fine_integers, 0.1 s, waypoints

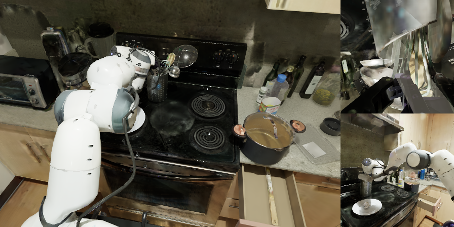R 884 -101 254, 66 -54 -52, 72 63 27, 26. Camera -139 -258 877, 72 9 -69, 13 -99 1
88450,-10077,25380,10229,18609,-2106,2581

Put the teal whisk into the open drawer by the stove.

88233,-10182,25605,10239,18585,-2115,13
